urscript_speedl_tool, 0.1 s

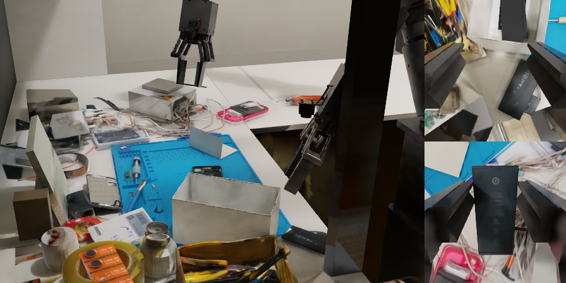R -58 429 1300, -15 94 -30, -91 -1 42, 38. L 130 424 771, -44 89 -8, 14 16 98, 55. Camera 561, 0 42 91, 100 0 0

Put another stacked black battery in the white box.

speedl(in_tool([0.000, 0.000, 0.000, 0.00, 0.00, 0.00]), a=5) # right
rq_move(156) # right
speedl(in_tool([-0.037, 0.021, 0.063, -0.13, -0.23, 0.27]), a=5) # left
rq_move(82) # left
